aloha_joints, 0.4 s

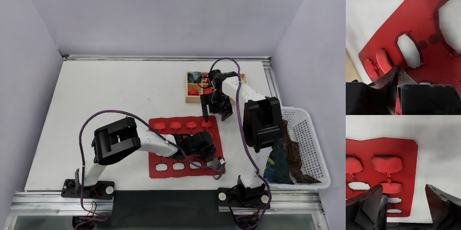R joints 17 112 83 -57 1 10, 328 -197 60, 8 1 -100, 13 -99 0, 65. L joints -70 120 70 5 -6 60, 220 -160 17, 34 -62 -71, -66 38 -64, 0. Camera -184 -25 944, 51 1 -86, 5 -100 1
[-1.228, 2.103, 1.220, 0.091, -0.106, 1.046, 0.00, 0.302, 1.946, 1.448, -0.997, 0.023, 0.171, 0.80]

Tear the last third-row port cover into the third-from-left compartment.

[-1.233, 2.120, 1.187, 0.063, -0.107, 1.048, 0.00, 0.366, 1.895, 1.317, -0.940, 0.008, 0.250, 0.80]
